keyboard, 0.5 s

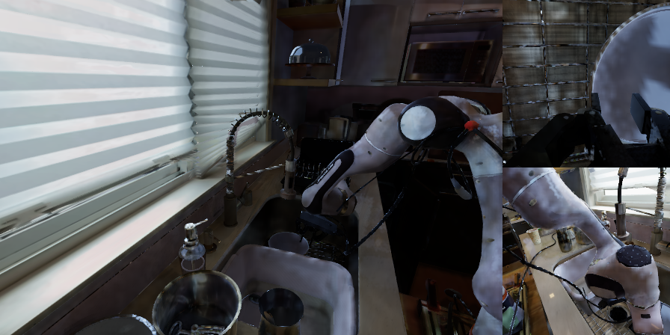R 241 644 861, -19 98 11, -91 -22 36, 36. Camera 529, 0 34 94, 100 -1 0

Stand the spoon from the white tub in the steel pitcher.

> a13 r63 s91 i2 q19 l8 x5
